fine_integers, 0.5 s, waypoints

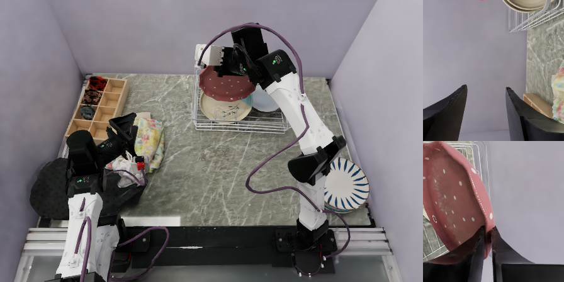R 460 -42 366, 71 40 -58, 65 -6 76, 10. L 282 240 277, 70 -70 -12, -17 0 -99, 50. Camera -187 50 964, 51 -4 -86, -1 -100 4
45972,-4219,36565,16798,19135,12483,1010,28204,24033,27732,-9017,18661,-17358,4988

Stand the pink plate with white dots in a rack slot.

46847,-4301,34080,16657,19800,11734,0,28218,24047,27722,-9030,18659,-17364,4976
